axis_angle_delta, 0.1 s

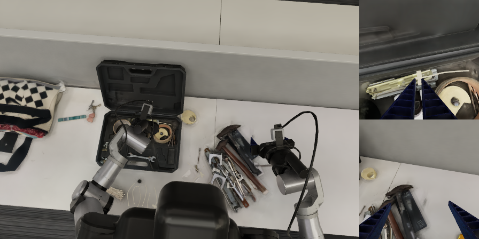R 427 -319 204, 75 22 -62, 26 -97 -3, 103. L 511 170 31, 58 -12 -81, -19 -98 0, 12. Camera 49 2 1355, 35 2 -94, 8 -100 1

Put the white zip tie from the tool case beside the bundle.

left position: -0.2 0.1 1.0; rotation: 0.87 0.48 0.09 0.6; gripper: 0.0
